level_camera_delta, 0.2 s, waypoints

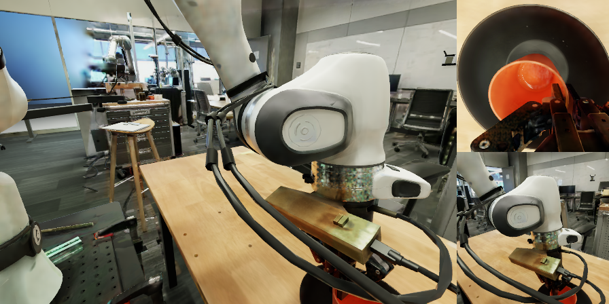R 181 319 247, 8 99 -12, -52 15 84, 6. Camera 395, 0 33 94, 100 0 0

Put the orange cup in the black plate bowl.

R500500500500500500494
